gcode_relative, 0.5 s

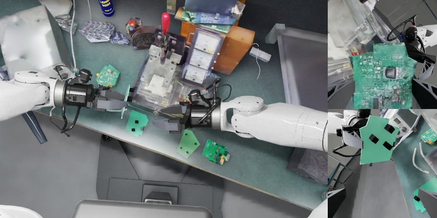R 292 6 184, 1 96 -28, 62 -23 -75, 89. L 336 125 197, 3 -97 -23, -57 -21 80, 76. Camera 112 -17 884, 29 2 -96, 7 -100 0

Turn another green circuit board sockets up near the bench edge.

T1 G91 G1 X13.4 Y42.1 Z29.3 A14.4 B5.0 C-5.5 S89.8
T2 G91 G1 X-2.2 Y-38.8 Z30.3 A-16.7 B1.3 C-0.5 S63.1
